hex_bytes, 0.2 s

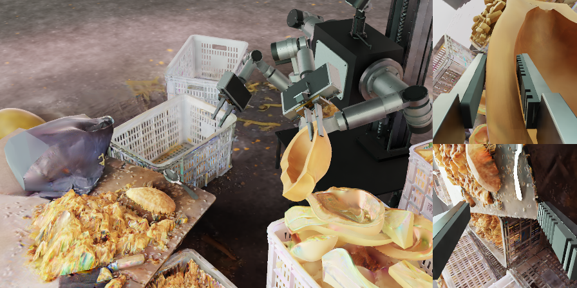R 4 1087 1751, -50 56 -66, 50 81 31, 46. L 244 722 1096, 1 35 -94, -67 70 26, 20. Camera 1583, 0 56 83, 100 0 0

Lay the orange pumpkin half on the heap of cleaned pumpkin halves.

8008008008008008007F66F86BF8669476BF6B9FFF
